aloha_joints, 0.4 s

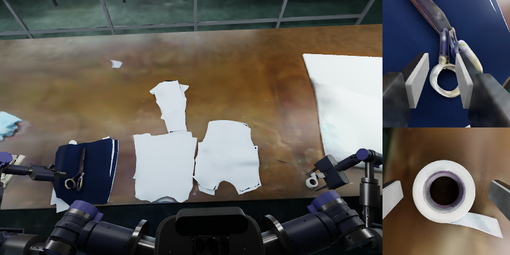R joints 77 -45 -48 -88 67 115 -109, 307 -637 33, -7 37 -93, 98 20 0, 86. L joints 103 30 -113 -66 -98 86 50, 385 772 82, 18 -56 -81, -54 -74 39, 27. Camera -100 32 1253, 55 1 -83, -3 -100 -3
[1.794, 0.524, -1.977, -1.152, -1.710, 1.499, 0.870, 0.30, 1.351, -0.784, -0.836, -1.538, 1.176, 2.012, -1.895, 0.96]

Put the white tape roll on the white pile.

[1.792, 0.519, -2.006, -1.144, -1.700, 1.530, 0.876, 0.28, 1.349, -0.797, -0.849, -1.537, 1.166, 1.997, -1.899, 0.55]
